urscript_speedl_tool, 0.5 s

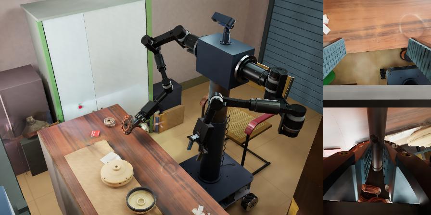R -184 1238 1603, -67 42 -61, 55 -28 -79, 15. L 169 1143 1221, -28 95 -15, -47 0 88, 82. Camera 1332, 0 56 83, 100 0 0

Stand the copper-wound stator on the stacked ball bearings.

speedl(in_tool([-0.063, -0.079, 0.008, 0.13, 0.02, 1.35]), a=5) # right
rq_move(255) # right
speedl(in_tool([0.000, 0.000, 0.000, 0.00, 0.00, 0.00]), a=5) # left
rq_move(1) # left
